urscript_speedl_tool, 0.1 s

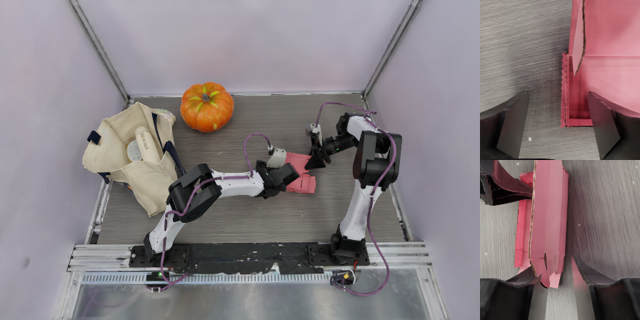R 244 894 497, -84 54 -9, 11 34 93, 25. L 99 940 455, 9 70 70, 99 4 -17, 70. Camera 962, -2 87 50, 100 2 0

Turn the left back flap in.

speedl(in_tool([-0.024, -0.001, -0.033, -0.03, 0.01, 0.01]), a=5) # right
rq_move(180) # right
speedl(in_tool([0.000, 0.000, 0.000, 0.00, 0.00, 0.00]), a=5) # left
rq_move(51) # left
